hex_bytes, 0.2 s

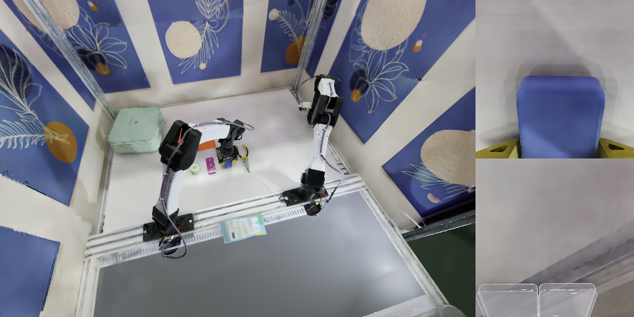R 454 803 833, 9 99 -8, 39 4 92, 86. L -45 804 528, -1 100 -1, 97 2 24, 36. Camera 813, 1 83 56, 100 -1 0

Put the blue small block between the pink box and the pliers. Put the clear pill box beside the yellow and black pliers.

8087F78478278058030E6800800800800800800FFF
